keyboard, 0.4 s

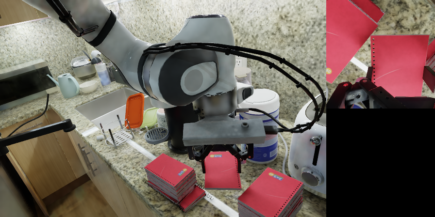R 65 378 399, -1 100 0, -98 -1 20, 76. Camera 498, -9 43 90, 98 20 0

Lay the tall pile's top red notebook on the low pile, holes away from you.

> a36 r1 w21 q11 x40
